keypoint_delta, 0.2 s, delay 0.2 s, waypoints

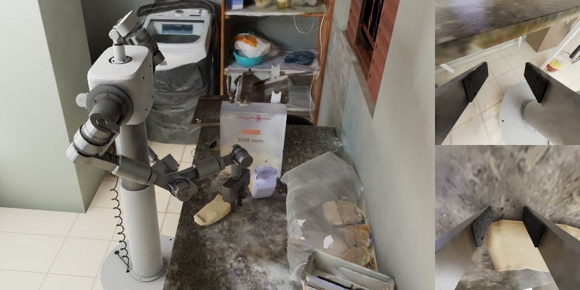R 88 1394 1532, 3 100 0, -57 2 -82, 44. L -193 1445 1722, 65 59 -48, -60 0 -80, 55. Camera 1411, 0 56 83, 100 0 0

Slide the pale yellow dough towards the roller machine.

R493500485499501502489499498 L500500500497500496502500503
